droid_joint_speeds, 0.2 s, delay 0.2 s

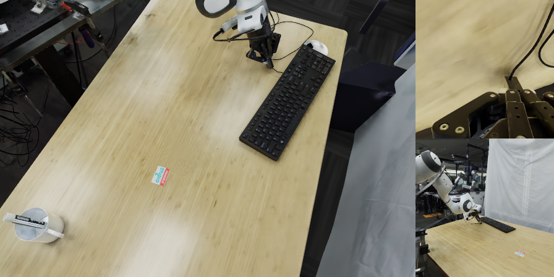R joints 55 89 -27 -59 21 169 53, 660 460 20, 49 9 -87, 19 96 20, 2. Camera 911 -143 705, -29 34 -90, 75 66 1

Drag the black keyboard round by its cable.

[0.01, -0.16, 0.15, -0.18, -0.01, 0.02, -0.16, 1.00]
